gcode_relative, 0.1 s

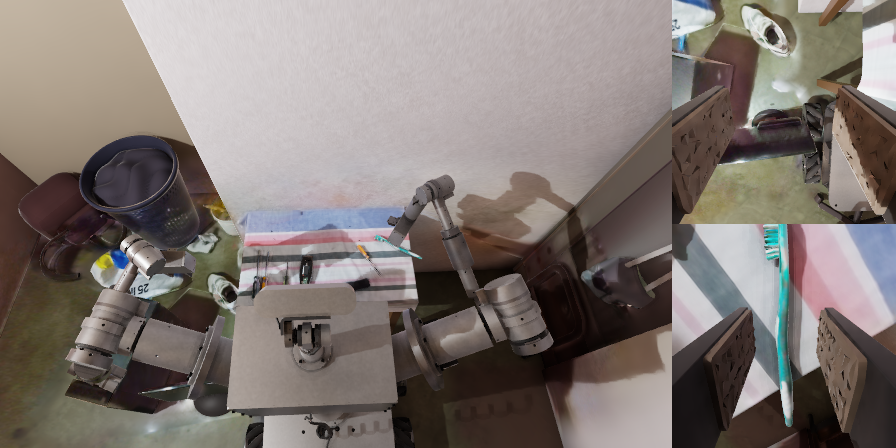R 420 -266 71, 9 12 -99, 83 -56 1, 31. L 286 434 141, 17 0 -99, -2 -100 0, 50. Camera -191 -49 1241, 50 -1 -87, -3 -100 -1

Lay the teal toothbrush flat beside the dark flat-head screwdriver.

T1 G91 G1 X0.0 Y-0.1 Z-1.8 A-0.1 B0.2 C-0.1 S30.5
T2 G91 G1 X0.5 Y3.1 Z0.6 A0.1 B-0.1 C0.3 S49.4
